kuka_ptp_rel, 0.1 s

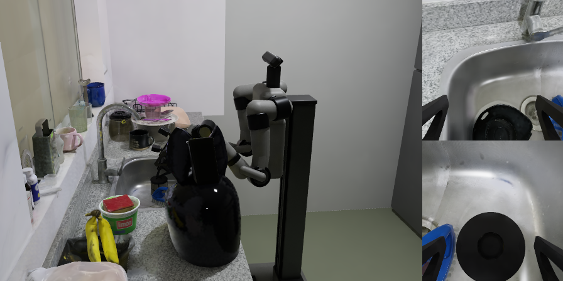R joints 16 -8 -8 -122 -13 70 1, 549 -140 -33, 65 -2 -76, -3 -100 0, 89. L joints 4 15 6 -149 30 84 10, 532 179 167, 81 -14 -57, -18 -98 0, 89. Torso joints 652. Base. Camera 482 1761 821, -10 -93 -34, -99 10 0

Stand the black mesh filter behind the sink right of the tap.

R: PTP_REL {A1 0.18, A2 -0.09, A3 0.41, A4 1.78, A5 0.00, A6 -1.76, A7 -0.13}
L: GRIP(89.0)
